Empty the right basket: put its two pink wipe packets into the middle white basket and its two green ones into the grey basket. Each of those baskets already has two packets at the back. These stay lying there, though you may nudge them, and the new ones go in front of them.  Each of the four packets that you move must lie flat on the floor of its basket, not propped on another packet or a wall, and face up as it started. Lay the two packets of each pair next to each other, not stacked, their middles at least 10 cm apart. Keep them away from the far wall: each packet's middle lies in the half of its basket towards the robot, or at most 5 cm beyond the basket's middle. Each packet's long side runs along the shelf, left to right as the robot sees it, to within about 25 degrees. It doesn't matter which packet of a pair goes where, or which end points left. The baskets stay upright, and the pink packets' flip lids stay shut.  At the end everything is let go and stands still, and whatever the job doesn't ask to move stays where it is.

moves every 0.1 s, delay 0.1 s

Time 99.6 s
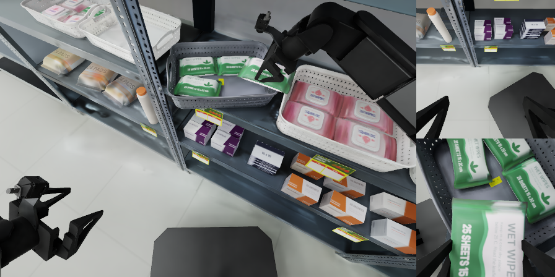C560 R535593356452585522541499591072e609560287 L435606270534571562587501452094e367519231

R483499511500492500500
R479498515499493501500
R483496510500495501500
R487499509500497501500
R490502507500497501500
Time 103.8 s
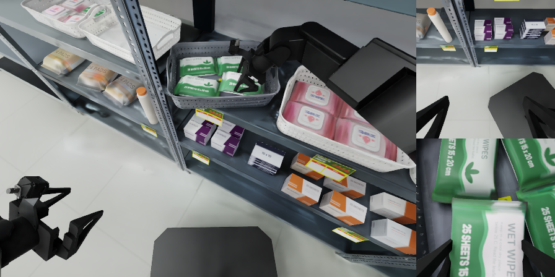C561 R522608364447584511518498598072e589552300 L434601269533571562588501452094e366513230

R500512494
R501509494
R501508495
R500508495
R500508495
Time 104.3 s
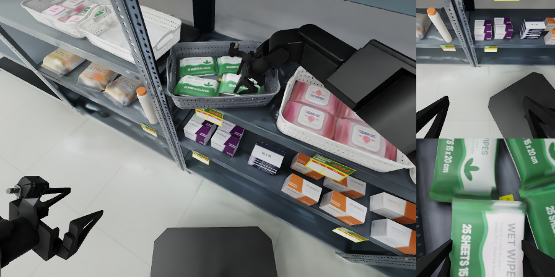C561 R522610364447584510518499598072e589552300 L434601269533571562588501452094e366513230

R500507495
R500504497
R500502498
R500502498
R500502499
R500502498
R500502499
R500503499
R500502499
R500502499
R500502499
R500502499
R500502499500499500517
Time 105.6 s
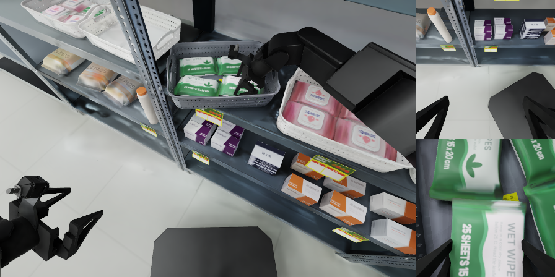C561 R522611363447584510518500598072e589553299 L434601269533571562588501452094e366513230

R500502499500499500517
R501501500500500499512
R501499502
hold
R501499501
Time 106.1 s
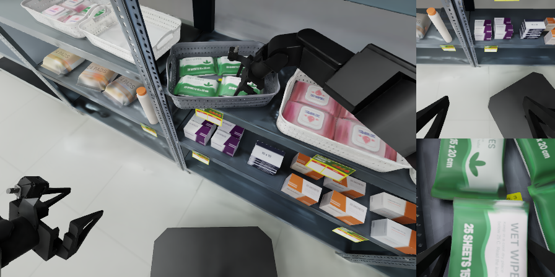C561 R522612362447584509517500599087e589553299 L434601269533571562588501452094e366513230

R501494502
R501490502
R501481502
R500474503
R499456502503500502500
